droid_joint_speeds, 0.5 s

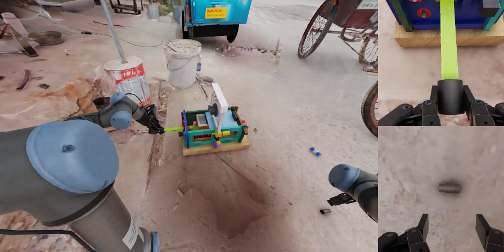R joints -119 -84 -131 -56 90 135, 263 -604 100, -1 0 -100, -25 97 0, 59. L joints -71 -109 -103 -63 59 99, 607 226 119, 9 -51 -85, -99 -17 0, 31. Camera 94 4 750, 66 6 -75, 6 -100 -3

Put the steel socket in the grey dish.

[-0.05, 0.01, -0.05, 0.05, 0.00, 0.00, 0.32, 0.00, 0.00, 0.00, 0.00, 0.00, 0.00, 1.00]
